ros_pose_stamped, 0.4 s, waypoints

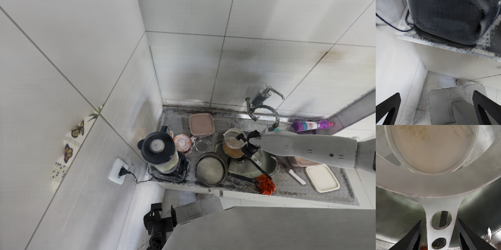R 351 -391 187, -6 -18 -98, 35 -93 15, 44. L 189 168 257, 64 -9 -76, -13 -99 1, 89. Base. Head -15 61. Camera 175 43 1035, 48 -12 -87, -26 -97 0
right_pose: {position: {x: 0.3506, y: -0.3909, z: 0.1870}, orientation: {x: 0.980, y: 0.173, z: -0.043, w: 0.084}}
right_gripper: {position: 0.0439}
left_pose: {position: {x: 0.1888, y: 0.1684, z: 0.2566}, orientation: {x: 0.937, y: -0.060, z: 0.344, w: 0.028}}
left_gripper: {position: 0.0895}
base: {forward: 0.0000, left: 0.0000, turn_left: 0.000}
head: {pan: -0.264, tilt: 1.056}

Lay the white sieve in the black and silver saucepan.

right_pose: {position: {x: 0.3244, y: -0.3996, z: 0.1380}, orientation: {x: 0.982, y: 0.132, z: -0.096, w: 0.096}}
right_gripper: {position: 0.0000}
left_pose: {position: {x: 0.1889, y: 0.1687, z: 0.2560}, orientation: {x: 0.936, y: -0.060, z: 0.345, w: 0.027}}
left_gripper: {position: 0.0893}
base: {forward: -0.0009, left: -0.0001, turn_left: -0.001}
